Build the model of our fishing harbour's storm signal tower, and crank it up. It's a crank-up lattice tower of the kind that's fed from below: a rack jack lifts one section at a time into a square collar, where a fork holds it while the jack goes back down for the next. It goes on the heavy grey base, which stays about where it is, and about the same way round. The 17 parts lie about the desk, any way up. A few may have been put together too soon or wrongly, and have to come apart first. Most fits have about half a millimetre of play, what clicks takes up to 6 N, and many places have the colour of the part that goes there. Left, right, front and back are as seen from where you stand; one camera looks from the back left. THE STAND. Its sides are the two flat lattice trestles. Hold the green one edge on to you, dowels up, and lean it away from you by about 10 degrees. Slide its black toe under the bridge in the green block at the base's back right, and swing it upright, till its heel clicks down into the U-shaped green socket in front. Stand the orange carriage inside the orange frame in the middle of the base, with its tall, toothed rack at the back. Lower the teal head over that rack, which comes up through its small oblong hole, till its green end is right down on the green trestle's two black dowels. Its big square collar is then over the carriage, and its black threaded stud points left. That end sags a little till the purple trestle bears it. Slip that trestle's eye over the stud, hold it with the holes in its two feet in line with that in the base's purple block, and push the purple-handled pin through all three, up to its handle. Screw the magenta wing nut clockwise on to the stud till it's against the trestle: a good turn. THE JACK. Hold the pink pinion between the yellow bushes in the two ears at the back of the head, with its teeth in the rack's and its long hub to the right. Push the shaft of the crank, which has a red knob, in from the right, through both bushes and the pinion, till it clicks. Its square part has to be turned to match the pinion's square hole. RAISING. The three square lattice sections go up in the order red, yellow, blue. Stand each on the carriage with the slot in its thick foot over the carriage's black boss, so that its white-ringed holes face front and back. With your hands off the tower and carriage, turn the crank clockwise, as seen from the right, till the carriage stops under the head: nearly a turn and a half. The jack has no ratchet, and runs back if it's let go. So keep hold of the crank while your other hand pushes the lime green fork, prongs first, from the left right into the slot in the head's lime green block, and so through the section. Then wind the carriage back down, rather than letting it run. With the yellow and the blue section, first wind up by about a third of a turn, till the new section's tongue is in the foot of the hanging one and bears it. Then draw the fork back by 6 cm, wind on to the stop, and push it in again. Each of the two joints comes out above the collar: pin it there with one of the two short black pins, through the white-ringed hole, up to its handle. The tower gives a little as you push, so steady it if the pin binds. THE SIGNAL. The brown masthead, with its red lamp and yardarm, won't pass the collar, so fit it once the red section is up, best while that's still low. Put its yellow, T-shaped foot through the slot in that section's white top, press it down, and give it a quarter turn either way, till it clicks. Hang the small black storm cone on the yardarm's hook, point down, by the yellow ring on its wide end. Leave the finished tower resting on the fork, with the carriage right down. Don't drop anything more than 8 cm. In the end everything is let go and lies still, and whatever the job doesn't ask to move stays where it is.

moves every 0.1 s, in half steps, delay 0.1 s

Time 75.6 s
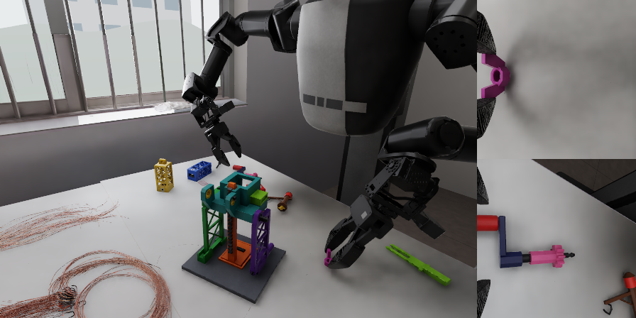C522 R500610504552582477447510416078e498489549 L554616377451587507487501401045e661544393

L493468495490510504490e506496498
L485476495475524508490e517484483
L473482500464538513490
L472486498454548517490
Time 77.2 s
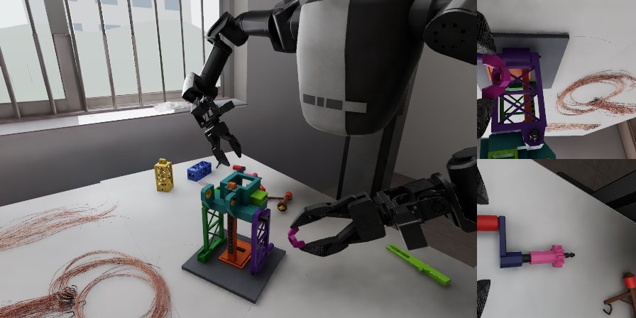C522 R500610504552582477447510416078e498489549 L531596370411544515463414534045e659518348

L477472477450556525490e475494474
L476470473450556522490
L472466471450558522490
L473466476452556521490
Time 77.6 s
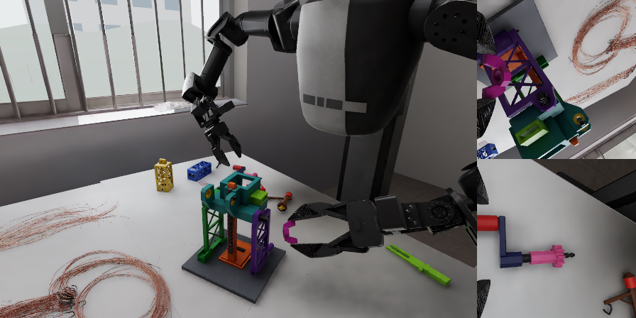C522 R500610504552582477447510416078e498489549 L528590367416539538501430572045e654517342

L473468478455552518490
L474472485463544516490
L474476488469536514490
L480484496479526510490
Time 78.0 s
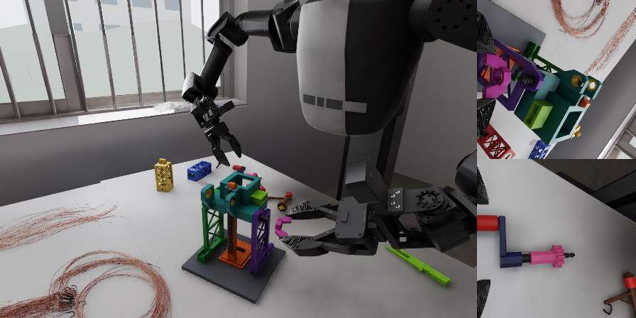C522 R500610504552582477447510416078e498489549 L524585364428544555537457582045e647518338

L485486498487516506490
L494496500494508502490
L496496501
hold
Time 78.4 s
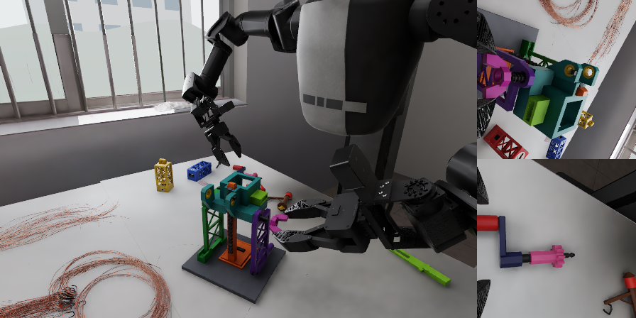C522 R500610504552582477447510416078e498489549 L521583364433546558547465581045e643519337

hold
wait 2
L497502503
L494502505
L495500504
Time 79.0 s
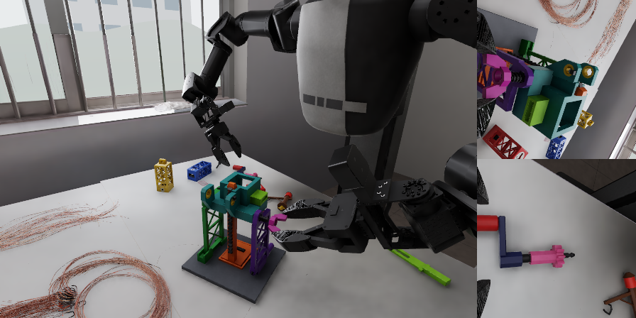C522 R500610504552582477447510416078e498489549 L521583364433546558547465581045e643520337

L494500502501498502490
L491500505
L493500504
L494500502
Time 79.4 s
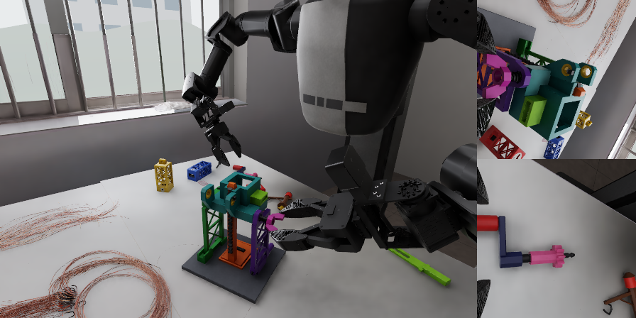C522 R500610504552582477447510416078e498489549 L520583365432545558547465581045e642521338

L491498502
L494500502
L494500505
L491500505
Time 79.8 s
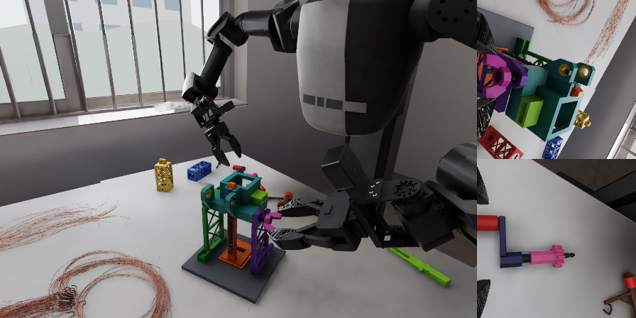C522 R500610504552582477447510416078e498489549 L519583365432545558547465581045e642522338

L495500504
L495500504
L500500500
hold
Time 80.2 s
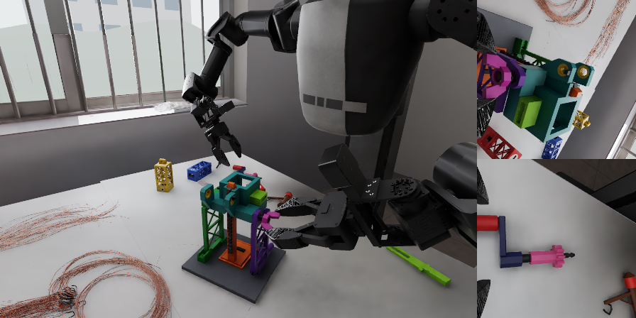C522 R500610504552582477447510416078e498489549 L518583366432545558547465581045e641522338

L502500499
hold
L500500500493500504490
L498500501487500509490
L498500501470500518490
L499500498456500525490
L500500500447500530490
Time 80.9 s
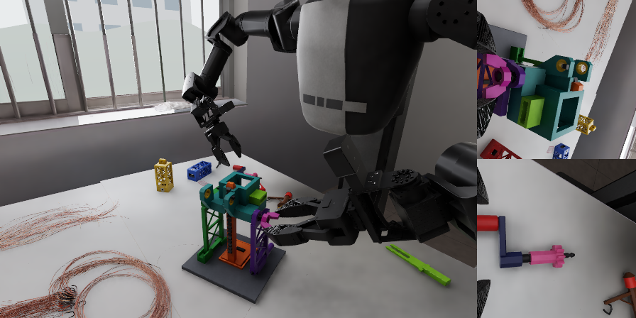C522 R500610504552582477447510416078e498489549 L517583366429546553549478584045e643521338

L500500500441498533490
L500500500444498533490
L501500502445500532490e522502516
L500500500448498529490e519510518
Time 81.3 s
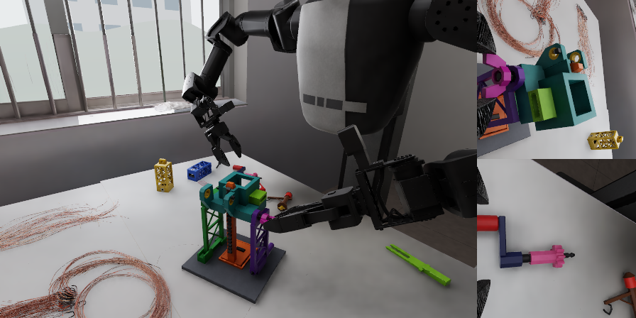C522 R500610504552582477447510416078e498489549 L517583365416545531548533582045e649517339

L498498501451498529490
L498498501453500531490
L498498501454500530490
L500500500453498528490
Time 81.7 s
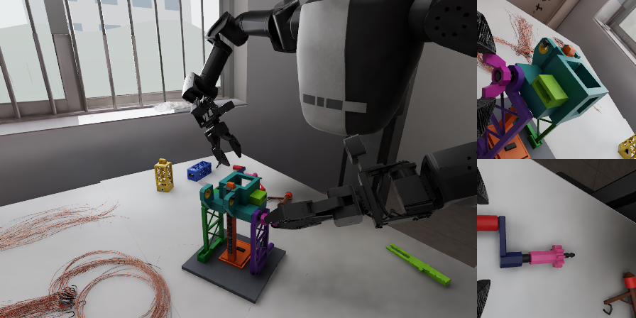C522 R500610504552582477447510416078e498489549 L516582365408536517538567564045e652519342

L500500500453498528490
L498498501453498528490
L498498501453498528490
L498498501453498531490
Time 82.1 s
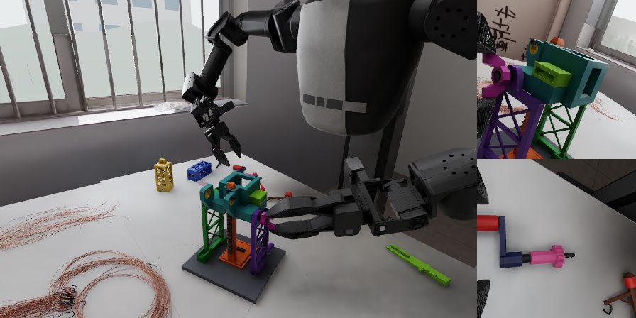C522 R500610504552582477447510416078e498489549 L516582364402517505518594530045e652526348

L500500500453498531490e496546541
L498500501459498526490e495540536
L499500498465498520490
L499500498475500514490
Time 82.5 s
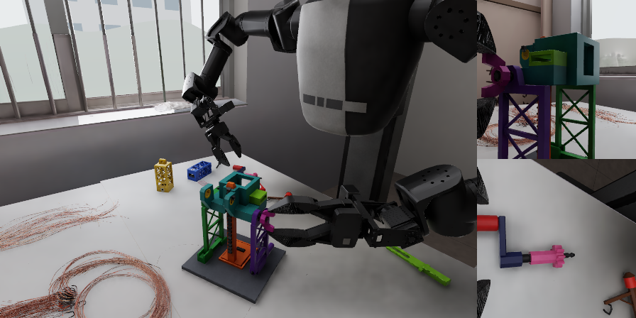C522 R500610504552582477447510416078e498489549 L516581365400498502497600496045e651534354

L499500498485500510490
L500498500492500507490
hold
hold
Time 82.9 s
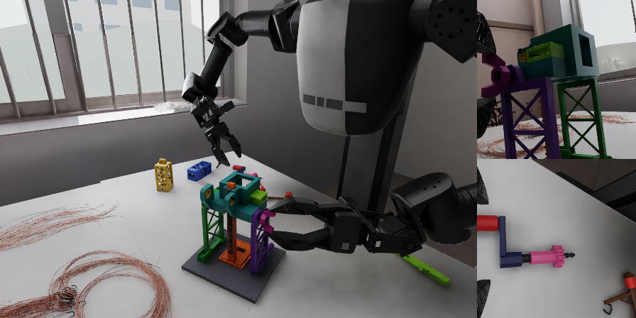C522 R500610504552582477447510416078e498489549 L516581365400492503491599486045e650537356

hold
L500498500500500500516
L500500500500500500516
L500500500500500500513
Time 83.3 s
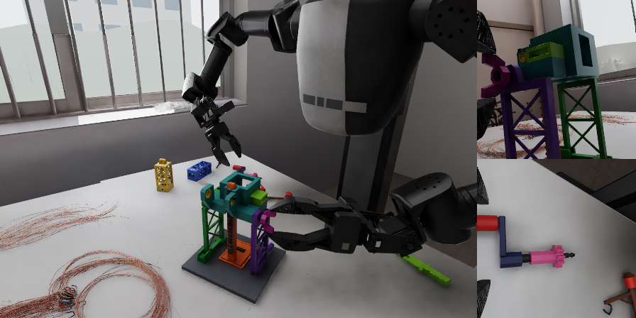C522 R500610504552582477447510416078e498489549 L516581365400491503491599486051e650537356

L500500500500500500505
L501500502505508496505
L500500503512516492500
L497498500518528487500
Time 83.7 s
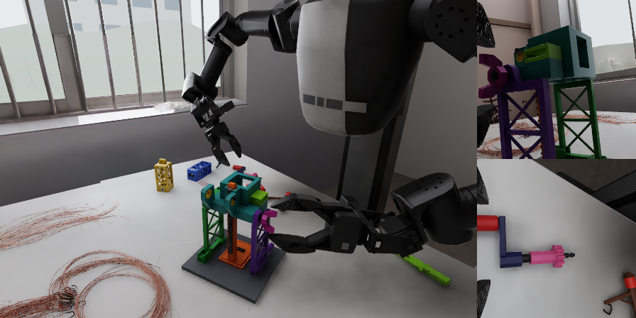C522 R500610504552582477447510416078e498489549 L516582366400493506492599490061e649535354

L496498498525538483500
L496500490538532477500
L497500487550522469500
L499500493564508460500
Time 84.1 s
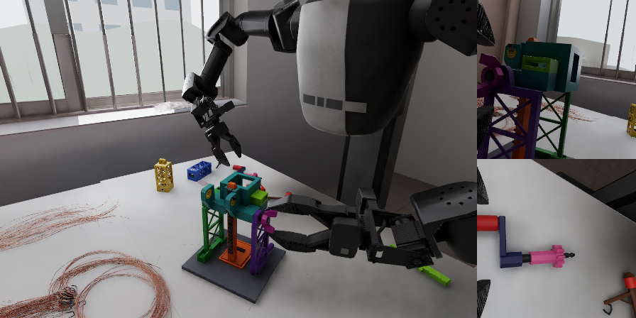C522 R500610504552582477447510416078e498489549 L516582367404501527504599512063e646529346

L501502492570498455500
L505502503571500457500
L504500507572502458500
L503500503574502460500e501502502
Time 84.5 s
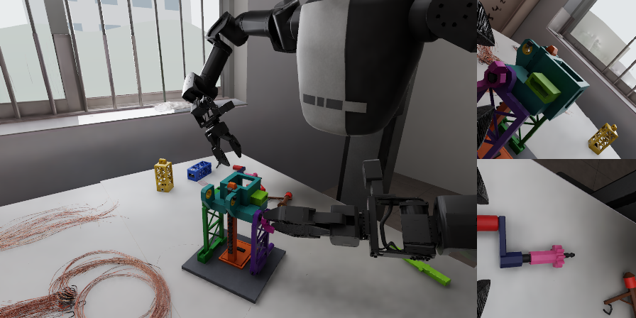C522 R500610504552582477447510416078e498489549 L515582366408516534536569563063e645526342

L503500500573504462500e498508504
L502500499578502464500
L502500499580502467500
L501500502587502469500
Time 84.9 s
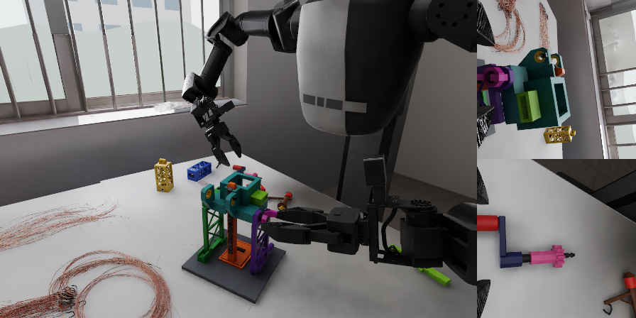C522 R500610504552582477447510416078e498489549 L516582366413519545549519585063e644527342

L500502500591498468500
L498500501593492467500
L498498501594490468500e500522518
L500498500587488469500e504520520
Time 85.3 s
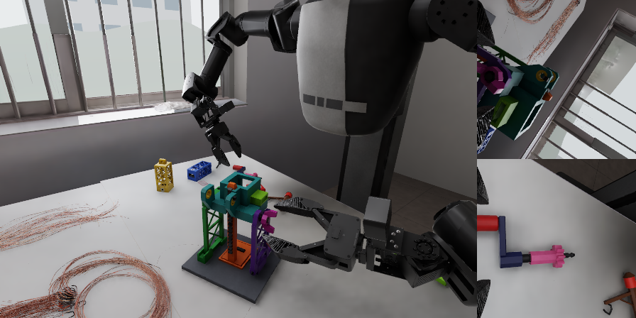C522 R500610504552582477447510416078e498489549 L516581366415505552543450575063e642529343

L499498496583482467500
L499500496567484471500
L503500503554490477500
L500498500538492483500
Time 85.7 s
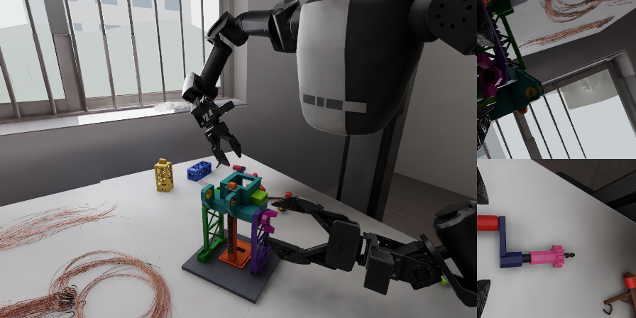C522 R500610504552582477447510416078e498489549 L515581366409496542517406529063e643532346

L502500499525494486500
L502498499512498495500
hold
hold
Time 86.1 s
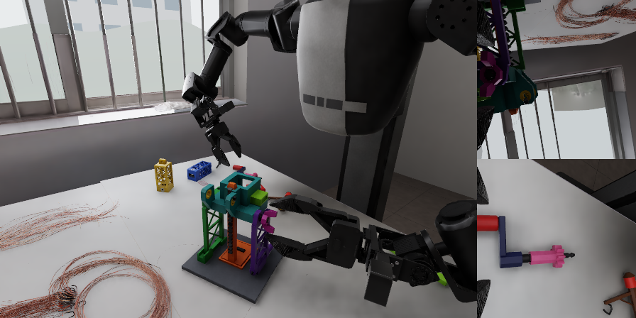C522 R500610504552582477447510416078e498489549 L515581366408497538509402515063e644532346

hold
hold
L503500497500500500469
L503502497497500500469
L503502497497500500477
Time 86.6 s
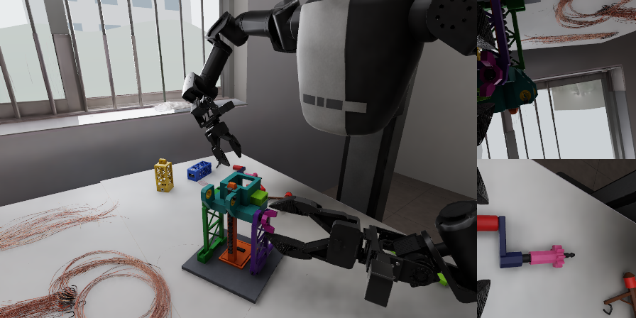C522 R500610504552582477447510416078e498489549 L515581366408497538510402515051e644532346

L503500497500500500488
L502500499500500500488
L502500499500498500488
hold
hold
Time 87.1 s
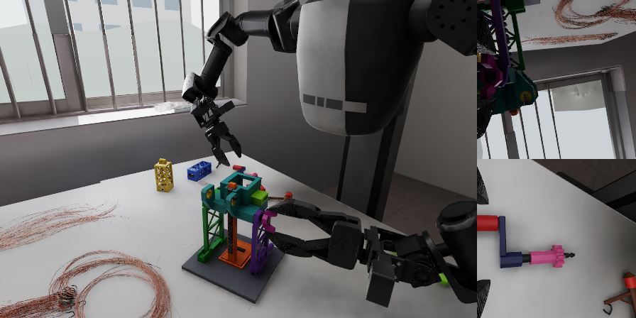C522 R500610504552582477447510416078e498489549 L516582366408497538510402515045e644532346

L499500498491502505490
L500500500482504510490
L499500498468506515490
L498500501457510521490
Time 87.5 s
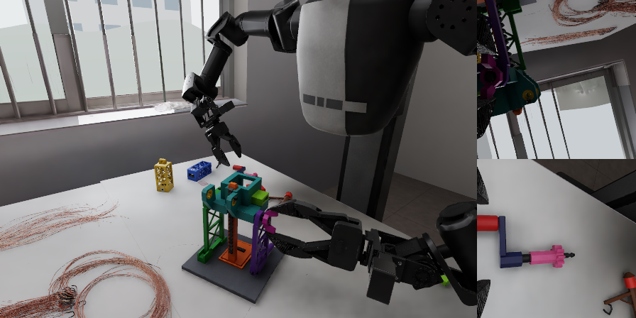C522 R500610504552582477447510416078e498489549 L516582366409497541515404525045e643532346

L498498501447512525490
L497500503443510526490
L498500504442510524490
L498502504440510523490
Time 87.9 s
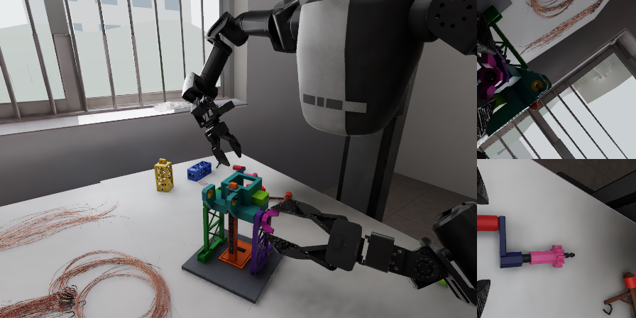C522 R500610504552582477447510416078e498489549 L516581366413499549534426558045e642532346

L500502503439510521490
L501502502438508520490e510500505
L501504502436504521490e514500509
L500502500439502521490
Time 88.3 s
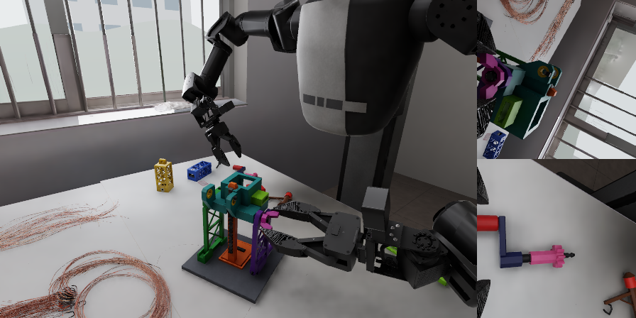C522 R500610504552582477447510416078e498489549 L516582366416510553548467581045e643531345

L500502503441502520490
L501502502439500521490
L504504502443498523490
L503504500446498523490
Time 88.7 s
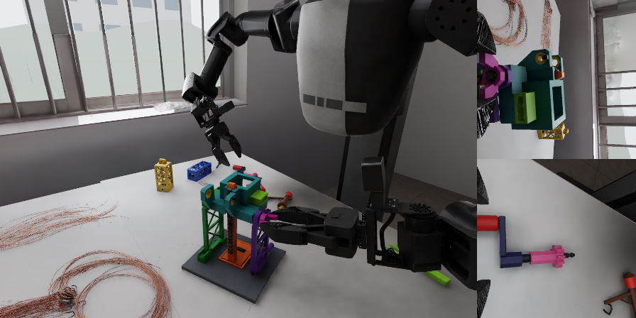C522 R500610504552582477447510416078e498489549 L515582366414519547550514586045e645530346

L503502500449498523490e513506515
L503502500450498522490e513510518
L500502500453496525490
L500502500454498527490
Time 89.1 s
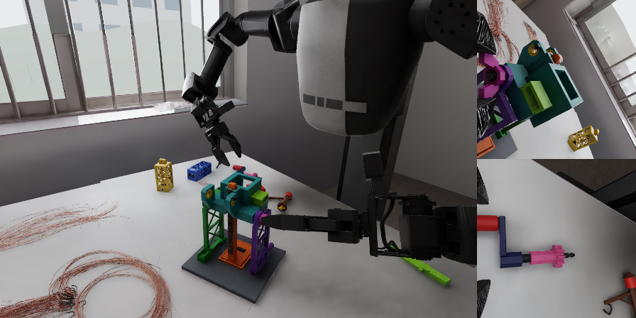C522 R500610504552582477447510416078e498489549 L515582366410519538542555572045e647531348

L500502500454500527490
L500500497454500527490
L500500497456500528490
L499500498454500530490
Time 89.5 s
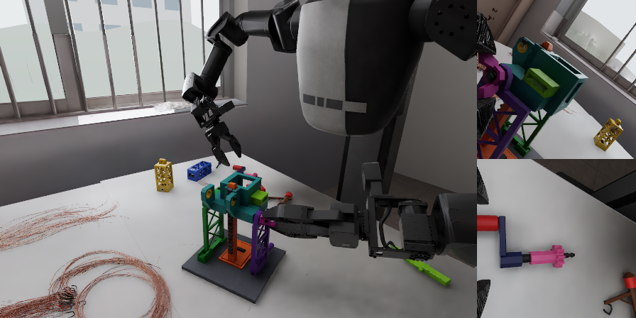C522 R500610504552582477447510416078e498489549 L515582366406513533528584547045e648533350

L498500501454504530490
L500500500454506530490
L499498498453506531490
L497498500451508532490e491520514
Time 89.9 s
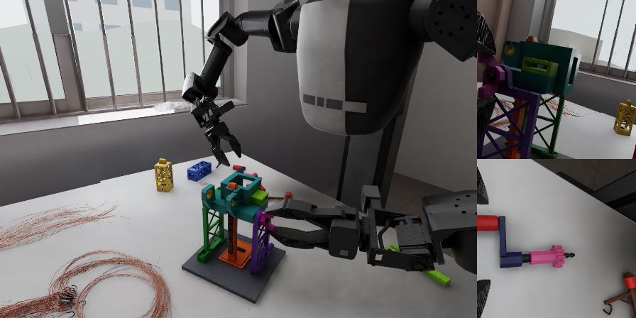C522 R500610504552582477447510416078e498489549 L515582367406503533508599513045e647535352

L497498500448510532490e488518511
L496498498447510530490
L498498501443512529490
L498498504443512529490
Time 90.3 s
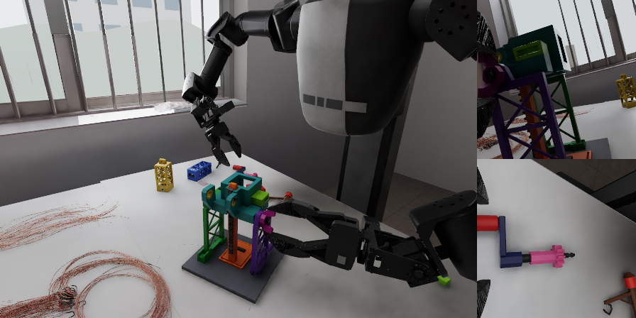C522 R500610504552582477447510416078e498489549 L515582366409497541484595473045e645538353

L498498504441512527490
L498500504442512524490
L498500504440512523490
L498500504439512521490
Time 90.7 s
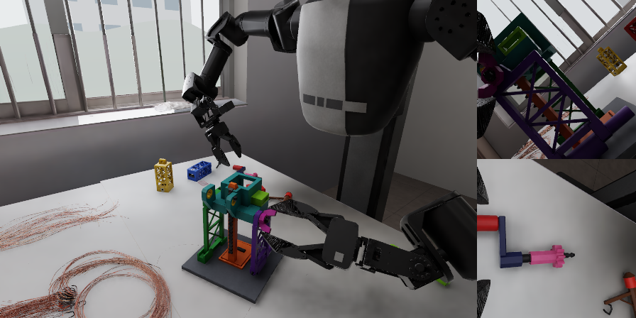C522 R500610504552582477447510416078e498489549 L515582367413500550464569437046e643538352

L500500503439508521490
L501500504439506521490
L501502504438504520490
L500500503436504521490
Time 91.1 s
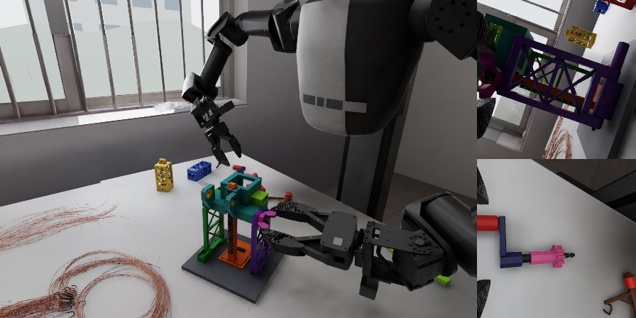C522 R500610504552582477447510416078e498489549 L515582367415511552452527416046e644536351

L501500502442502522490
L501500502446500520490
L501500502458500518490
L503500500468500515490
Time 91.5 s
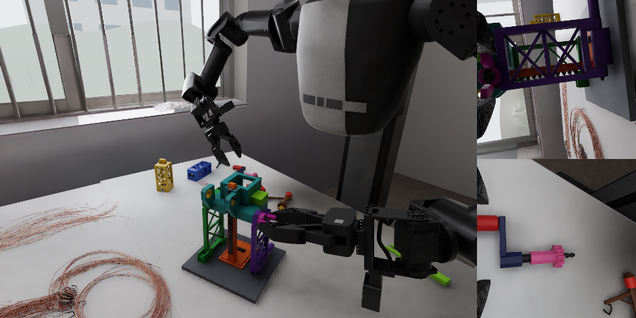C522 R500610504552582477447510416078e498489549 L514582367413519547450483415046e646535350

L502502499477498510490
L501500502484498506490
L501500502491500502490
hold
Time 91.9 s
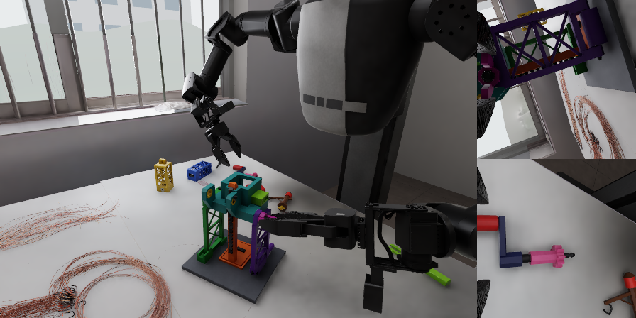C522 R500610504552582477447510416078e498489549 L514582367412520543453467418045e647534351

hold
hold
hold
L500500500500500500516
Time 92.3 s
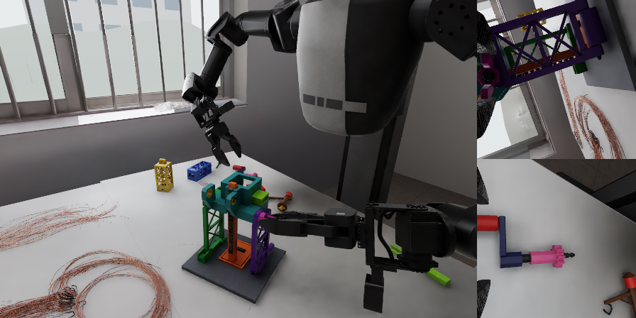C522 R500610504552582477447510416078e498489549 L514582367412520543453466419045e647534351

L500500500500500500516
L500500500500500500513
L501500502500500500505
hold
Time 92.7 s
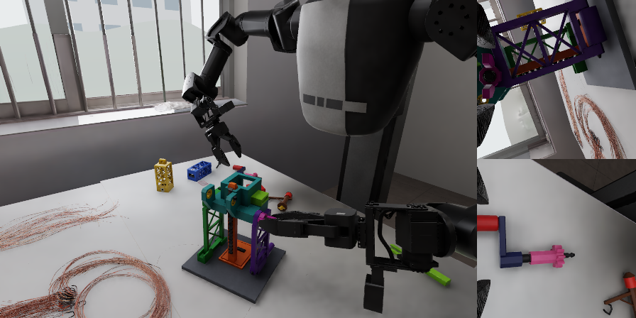C522 R500610504552582477447510416078e498489549 L514582367412520543453466419059e647534351

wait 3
R507514496
R518528493
R526536493
R527538495
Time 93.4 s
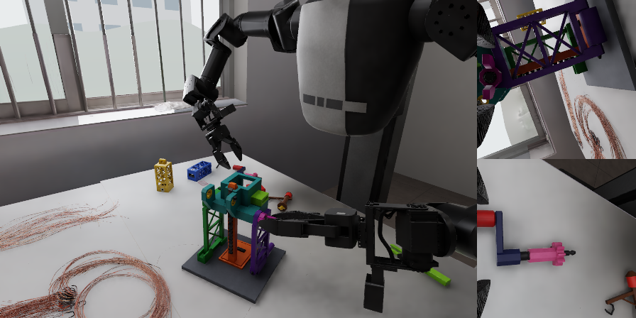C522 R501614502551583476447509416078e496490548 L515582367412520543453466419060e647534351

R523532496
R521526500
R513514502500498500475
R508504503500498500475
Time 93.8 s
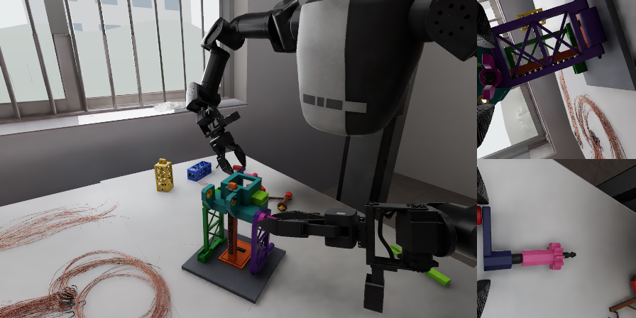C522 R505620501552582477448509415076e494493546 L515582367412520543453466419060e647534351

R503500503500500500480
R501500502500500500487
R503500503502500499487
R503500503502500499487
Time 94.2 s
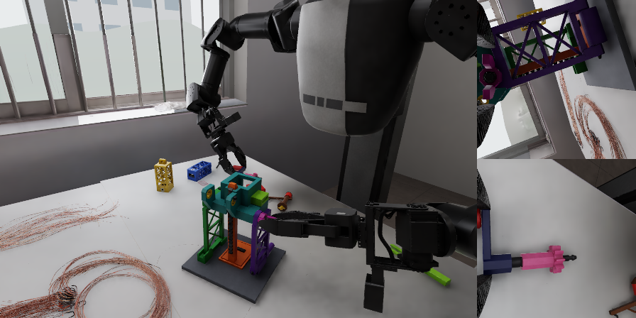C522 R505620501551583477448509415067e494493546 L515582367412520543453466419060e647534351

hold
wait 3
R500484500 L515498492
R500468500 L528494486
R495458486494500502490 L535494483503500497500
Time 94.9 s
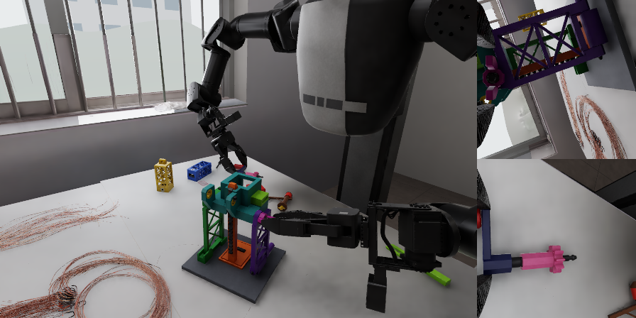C522 R506619502553582478448510415067e494492546 L516582367412520543453465419060e648533350

R493456477490498504490 L535492483
R495444449478494506490 L534486499522502489477
R494436423468490509490 L529482515540504479477
R493426397462488512490 L524478540553508470482
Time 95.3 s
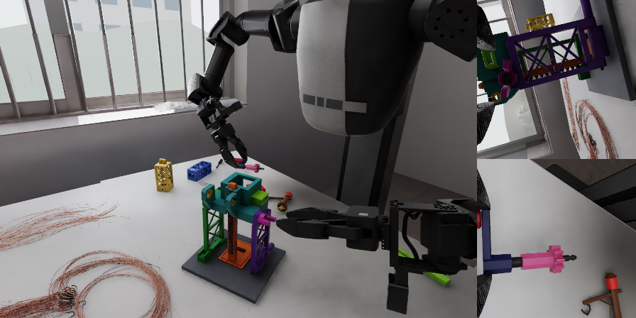C522 R506608495551581471451500413067e499488550 L523579364413519545451478416049e652527348

R492422387461488513490 L523474557565510465493
R494420381459488514490 L518474569569512464500
R495420382461486516490 L512478572569512464500
R498418382461486516490 L507474571569512464500
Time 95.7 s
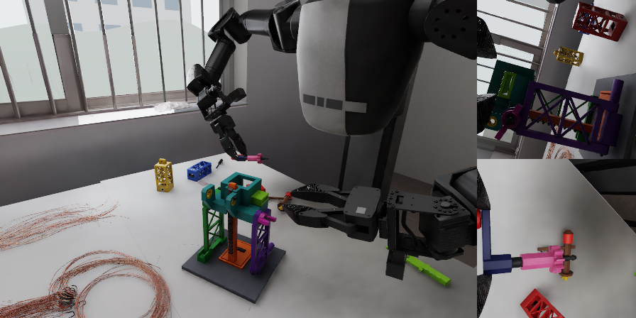C522 R506593473547575454459472413067e501486551 L527574375421515559447532421037e652521344

R499416384458488516490 L505472570569512464500
R501416385461486516490 L501470568570512465500
R502416387462486517490 L498470565572510464500
R500418388462488517490 L493472559571510462500
